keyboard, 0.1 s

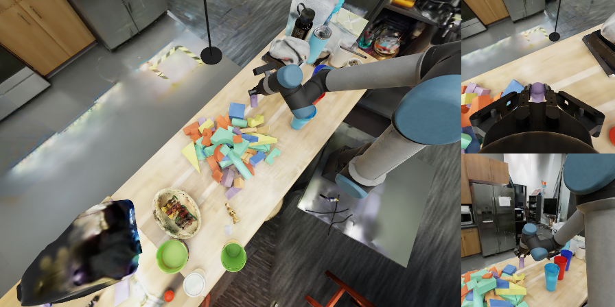R 113 794 553, -31 87 39, 88 11 46, 27. Camera 917, 0 95 30, 100 0 0

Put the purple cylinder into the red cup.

> d1 x27
